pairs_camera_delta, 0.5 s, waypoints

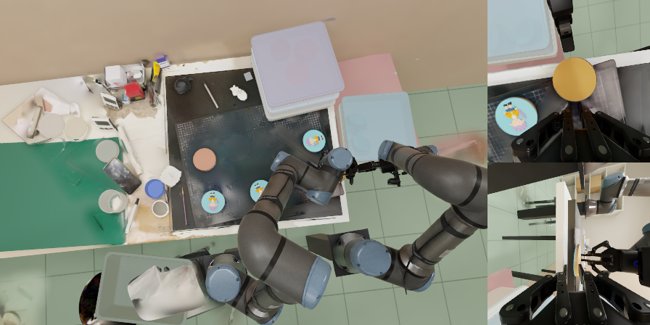R 443 33 1423, -95 21 24, -27 -13 -95, 28. L 314 39 1409, 1 17 98, -4 98 -17, 16. Camera 1418, -1 -17 -98

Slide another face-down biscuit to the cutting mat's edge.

R: rotation rx=-0.1 ry=+0.0 rz=+0.1 grip=-1 | L: position x=+7 y=+1 z=+1 rotation rx=-0.5 ry=-0.2 rz=-1.1
